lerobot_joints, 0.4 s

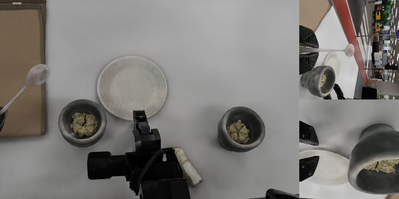R joints -32 -32 84 -117 48 78 33, 438 -86 24, 69 5 -72, 72 5 69, 23. L joints -13 78 -60 -102 54 -30 -13, 421 213 139, 63 -73 -26, -76 -65 0, 9. Camera 148 4 915, 36 -13 -92, -5 -99 12
{"right_j1.pos": -31.5, "right_j2.pos": -32.4, "right_j3.pos": 83.8, "right_j4.pos": -116.6, "right_j5.pos": 48.4, "right_j6.pos": 77.6, "right_j7.pos": 33.3, "right_grip.pos": 25, "left_j1.pos": -13.3, "left_j2.pos": 78.1, "left_j3.pos": -60.0, "left_j4.pos": -102.5, "left_j5.pos": 54.0, "left_j6.pos": -29.9, "left_j7.pos": -12.9, "left_grip.pos": 10}

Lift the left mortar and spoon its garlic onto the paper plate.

{"right_j1.pos": -22.4, "right_j2.pos": -34.2, "right_j3.pos": 76.8, "right_j4.pos": -124.5, "right_j5.pos": 48.0, "right_j6.pos": 76.9, "right_j7.pos": 29.4, "right_grip.pos": 51, "left_j1.pos": -13.3, "left_j2.pos": 78.1, "left_j3.pos": -60.0, "left_j4.pos": -102.5, "left_j5.pos": 54.0, "left_j6.pos": -29.9, "left_j7.pos": -12.9, "left_grip.pos": 0}
